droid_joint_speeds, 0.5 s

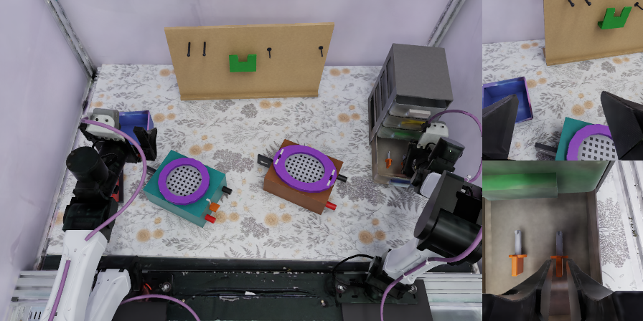R joints -29 91 35 17 -15 -11, 351 -454 52, 79 -13 -59, -17 -98 -1, 16. L joints -1 40 33 3 10 -3, 306 276 285, 98 -17 -5, -17 -98 6, 88. Camera -173 12 972, 50 2 -87, 1 -100 -2

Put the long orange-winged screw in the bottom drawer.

[-0.01, 0.00, -0.01, 0.03, 0.00, 0.00, 0.82, 0.00, 0.00, 0.00, 0.00, 0.00, 0.00, 0.00]
